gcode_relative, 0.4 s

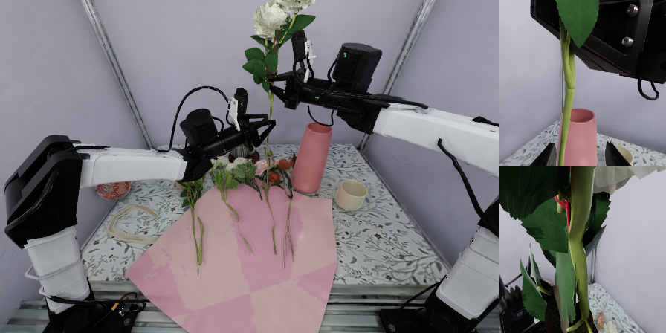R 400 -30 443, 40 91 8, 91 -40 3, 2. L 382 -31 346, 42 -88 22, -91 -42 3, 39. Camera -91 8 579, 77 2 -64, 2 -100 -1

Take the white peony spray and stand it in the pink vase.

T1 G91 G1 X-0.7 Y-9.2 Z8.3 A0.3 B-0.5 C-1.7 S0.0
T2 G91 G1 X-4.0 Y6.1 Z2.0 A0.4 B-0.2 C-0.1 S39.9
